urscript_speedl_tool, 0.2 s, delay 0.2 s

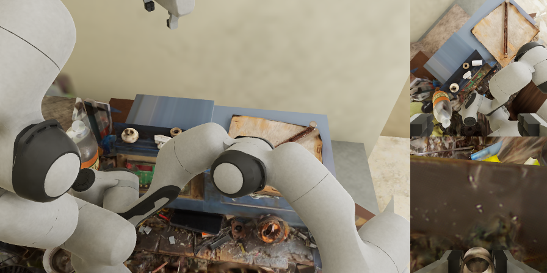R -321 1063 655, 2 98 20, -100 0 5, 27. L -93 373 715, 0 100 0, 58 0 -81, 78. Camera 1090, 0 72 69, 100 0 0

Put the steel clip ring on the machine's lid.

speedl(in_tool([0.023, -0.025, -0.117, 0.00, 0.39, 0.01]), a=5) # right
rq_move(181) # right
speedl(in_tool([0.000, 0.000, 0.000, 0.00, 0.00, 0.00]), a=5) # left
rq_move(0) # left
